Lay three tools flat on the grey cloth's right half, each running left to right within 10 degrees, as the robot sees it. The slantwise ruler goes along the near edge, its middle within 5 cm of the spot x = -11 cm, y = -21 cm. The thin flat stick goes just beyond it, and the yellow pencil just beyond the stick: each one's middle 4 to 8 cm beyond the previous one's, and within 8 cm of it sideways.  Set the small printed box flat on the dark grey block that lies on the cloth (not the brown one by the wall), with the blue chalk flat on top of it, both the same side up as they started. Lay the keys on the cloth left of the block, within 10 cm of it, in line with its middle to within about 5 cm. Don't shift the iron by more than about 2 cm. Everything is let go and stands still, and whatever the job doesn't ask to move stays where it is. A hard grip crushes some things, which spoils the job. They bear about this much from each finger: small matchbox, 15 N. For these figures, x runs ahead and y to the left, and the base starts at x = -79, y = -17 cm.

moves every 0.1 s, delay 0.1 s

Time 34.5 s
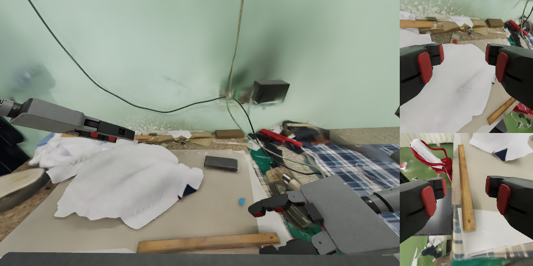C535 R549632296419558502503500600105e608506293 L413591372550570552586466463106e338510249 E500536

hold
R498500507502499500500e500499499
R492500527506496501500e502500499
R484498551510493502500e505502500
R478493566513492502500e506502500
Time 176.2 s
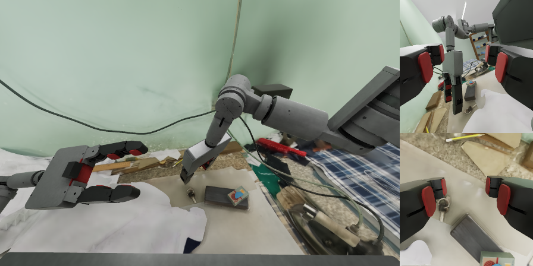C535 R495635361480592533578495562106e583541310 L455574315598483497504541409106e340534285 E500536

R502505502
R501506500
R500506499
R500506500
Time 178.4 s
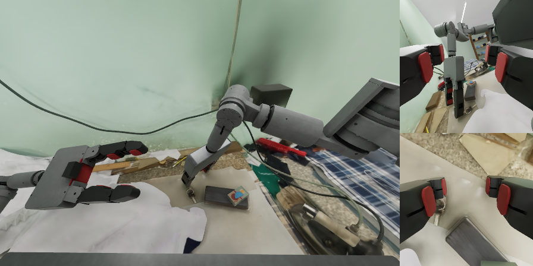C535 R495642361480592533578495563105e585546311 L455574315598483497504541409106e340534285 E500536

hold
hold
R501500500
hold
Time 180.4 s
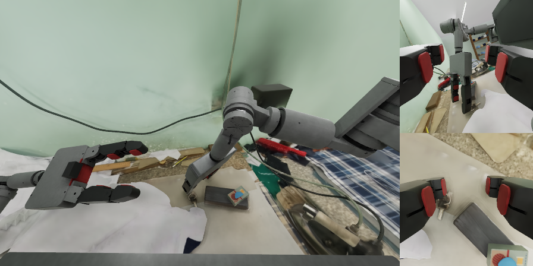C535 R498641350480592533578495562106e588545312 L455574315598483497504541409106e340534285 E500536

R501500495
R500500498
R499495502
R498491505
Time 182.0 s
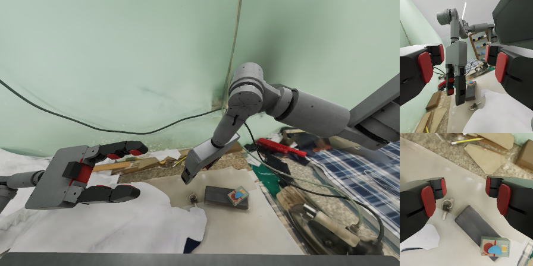C535 R497625354477590536578495562106e589537310 L455574315598483497504541409106e340534285 E500536

R499489502
R499494501
hold
hold
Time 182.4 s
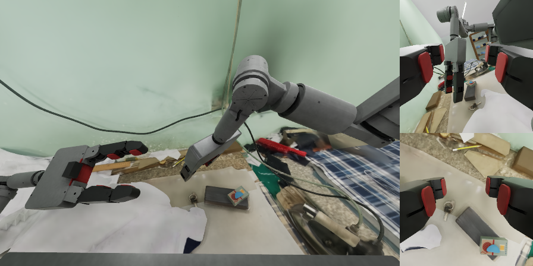C535 R496622354476590537578495562106e590536310 L455574315598483497504541409106e340534285 E500536

hold
R499501500501500500500e502500500
R496503502501499501500e502501501
R491504506501498503500e504502501
R486506508502498504500e504503501
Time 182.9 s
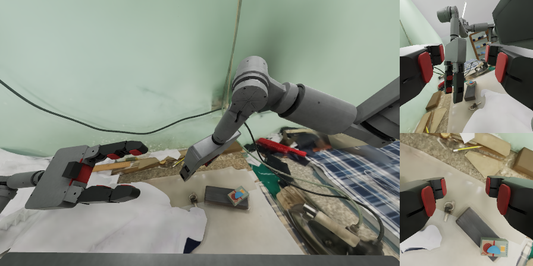C535 R494622356474588539578496563106e590536310 L455574315598483497504541409106e340534285 E500536

R483509510502497504500e504504501
R479510512503496505500e504504502
R476511513503496506500e506504502
R475512515503495507500e507505502
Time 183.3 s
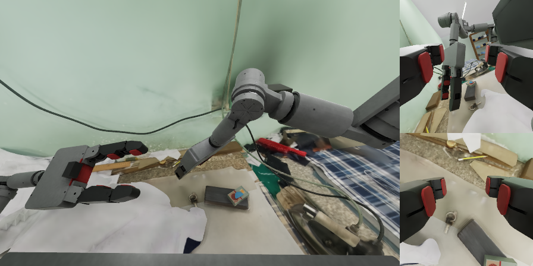C535 R485627361464584540574499568106e593538311 L455574315598483497504541409106e340534285 E500536

R474511515504494508500e509506502
R474511515504494509500e509506502
R474511514504494509500e509506502
R475510513504494509500e508507502
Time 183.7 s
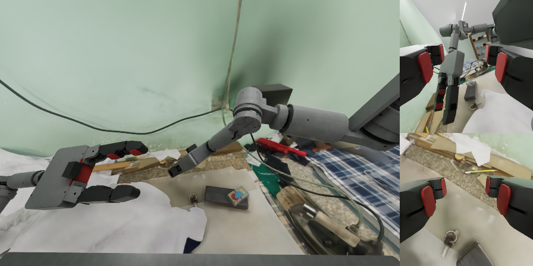C535 R474631367450576541567504574106e596540312 L455574315598483497504541409106e340534285 E500536

R476507511505494509500e508507502
R478507511505494510500e509507502
R480506509505493510500e510506502
R483504507505493510500e510506502
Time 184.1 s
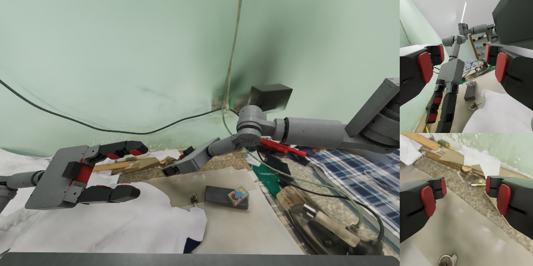C535 R466633371438567541560507580106e600542312 L455574315598483497504541409106e340534285 E500536

R486501505506494510500e510506501
R488498503506494510500e509506501
R491496501505494510500e509505501
R494496499505494509500e509505501
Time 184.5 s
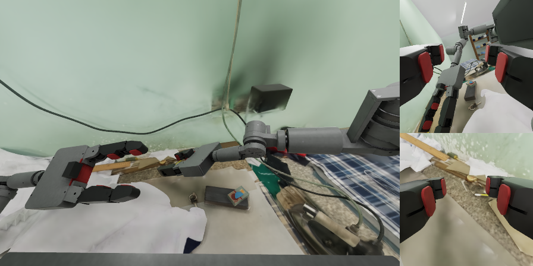C535 R460633373424552540550508586106e604545313 L455574315598483497504541409106e340534285 E500536

R497495498505495509500e508505501
R500494497505495509500e508504501
R501492495505495508500e507503500
R504493495505495506500e505501500
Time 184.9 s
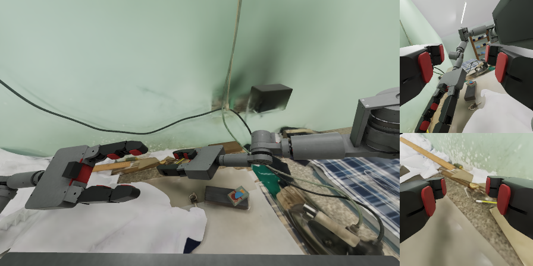C535 R460630373417541538544506589106e607547313 L455574316598483497505541409106e340534285 E500536

R505494495503497507500e501497501
R504492495503497506500e503500502
R504494496502498505500e505503502
R504495495502498504500e504502502
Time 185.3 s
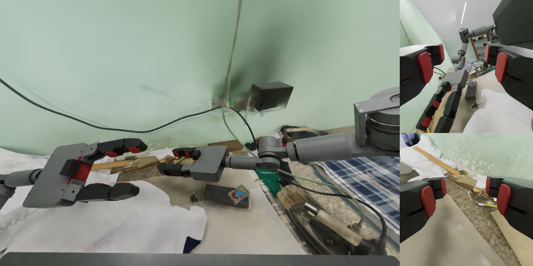C535 R462625368412532536540506592106e609546310 L455572313598482497505541409106e339533282 E500536

R504497496501499503500e502501502
R502499497e501501502
Re501501502
hold
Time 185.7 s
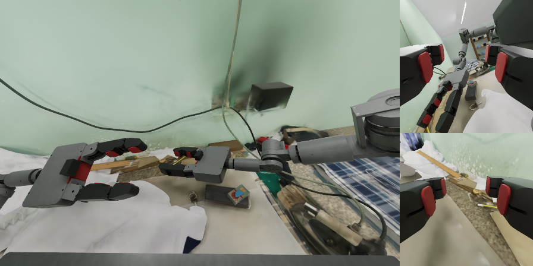C535 R463624368411529536539506592106e609547311 L455572313598483497505541409106e339533282 E500536

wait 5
R498506502501499501460
R497512505501499501460
R496515504501499501506
R496512504
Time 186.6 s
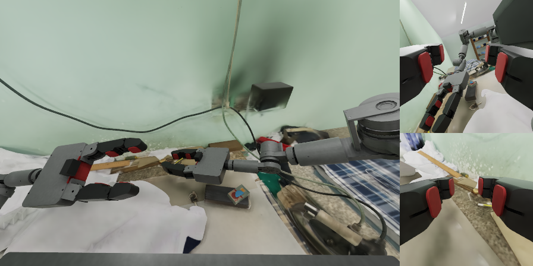C535 R462628369411527535538505592061e608550311 L455572313598483497504541409106e339533282 E500536

R497512504501499502500
R497511503
R497511502
R498509501
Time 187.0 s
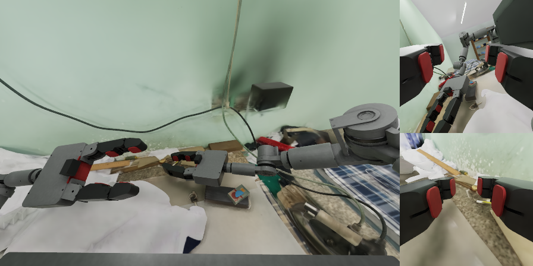C535 R461632371410526535537505593065e605555312 L455572313598483497504541409106e339533282 E500536

R498508500
R498508501
R498508501
R498507500
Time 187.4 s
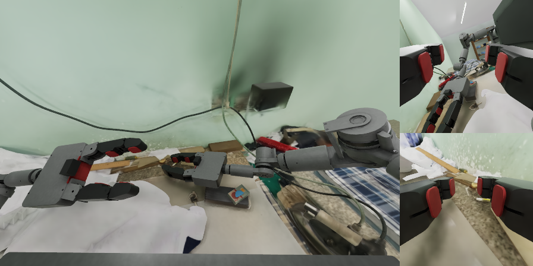C535 R460635371410526535537505593064e604557312 L455572313598483497504541409106e339533282 E500536

R499506500
R498505500
R499504499
R500504500
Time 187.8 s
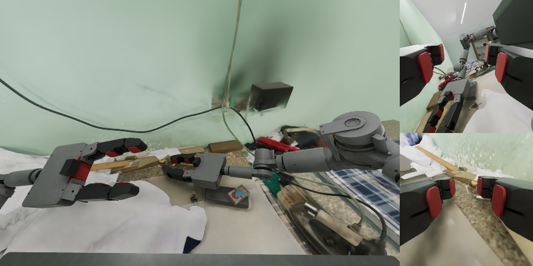C535 R460637371410526535537505593063e603559312 L455572313598483497504541409106e339533282 E500536

R500504500
R500504500
R500504500
R500503500
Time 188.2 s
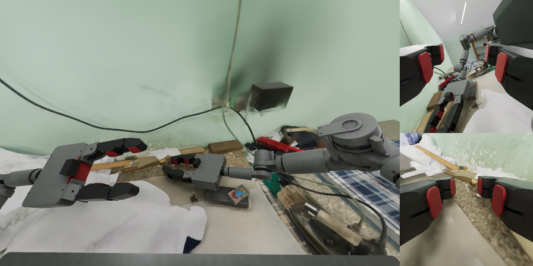C535 R460639371410526535537505593064e603560312 L455572313598483497504541409106e339533282 E500536

R500502499
R500502500
R500503500
R499503500
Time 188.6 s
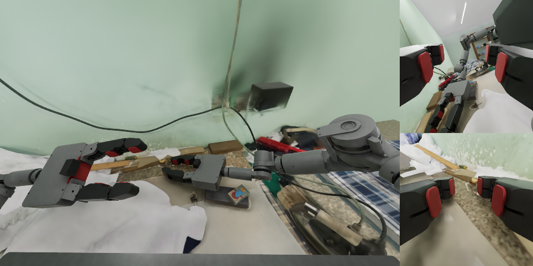C535 R460640371410526535537505593064e602561312 L455572313598483497504541409106e339533282 E500536

R500503500
R500503499
R500502499
R500503500
